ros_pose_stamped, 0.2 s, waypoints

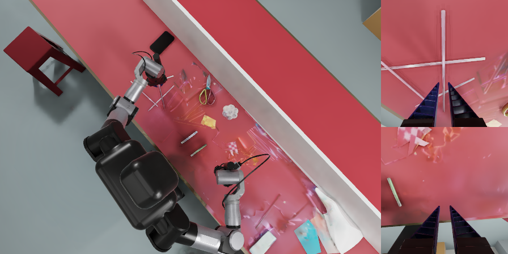R 296 -231 102, 0 0 -100, 0 -100 0, 26. L 339 449 40, 1 1 -100, 92 -39 0, 24. Camera 211 -63 1498, 9 12 -99, 80 -60 0
right_pose: {position: {x: 0.2961, y: -0.2307, z: 0.1016}, orientation: {x: 1.000, y: -0.002, z: 0.001, w: 0.001}}
right_gripper: {position: 0.0261}
left_pose: {position: {x: 0.3389, y: 0.4488, z: 0.0397}, orientation: {x: -0.833, y: -0.554, z: -0.005, w: 0.001}}
left_gripper: {position: 0.0237}

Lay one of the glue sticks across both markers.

right_pose: {position: {x: 0.2967, y: -0.2313, z: 0.1017}, orientation: {x: 1.000, y: -0.002, z: 0.001, w: 0.002}}
right_gripper: {position: 0.0260}
left_pose: {position: {x: 0.3388, y: 0.4469, z: 0.0252}, orientation: {x: -0.834, y: -0.551, z: -0.002, w: 0.001}}
left_gripper: {position: 0.0226}
